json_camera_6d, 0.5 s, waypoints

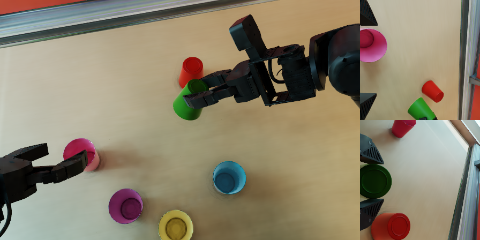R 34 -66 712, -71 11 70, 51 -61 61, 62. L -234 64 643, 43 -26 86, 90 9 -42, 107. Camera 771, 0 -36 -93
{"right": {"position": [0.034, -0.066, 0.712], "rotation": [-0.489, -0.786, -0.378, 0.507, -0.609, 0.610], "gripper": 0.062}, "left": {"position": [-0.234, 0.064, 0.643], "rotation": [-0.034, -0.961, -0.275, 0.902, 0.089, -0.423], "gripper": 0.107}}

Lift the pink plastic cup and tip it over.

{"right": {"position": [0.029, -0.066, 0.715], "rotation": [-0.648, -0.633, -0.423, 0.451, -0.767, 0.457], "gripper": 0.051}, "left": {"position": [-0.239, 0.074, 0.654], "rotation": [0.143, -0.948, -0.283, 0.941, 0.219, -0.259], "gripper": 0.108}}
